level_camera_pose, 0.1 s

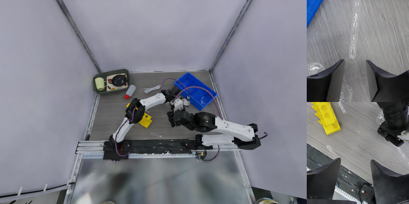R 108 709 294, -41 64 65, 85 0 53, 59. L 188 899 450, 68 72 -14, -28 8 -96, 40. Camera 966, -2 87 50, 100 3 0
R527677324459564565585500553059 L547725362568572486472508404040

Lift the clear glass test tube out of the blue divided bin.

R527677324460564566585500553058 L551723361568571480465508407038
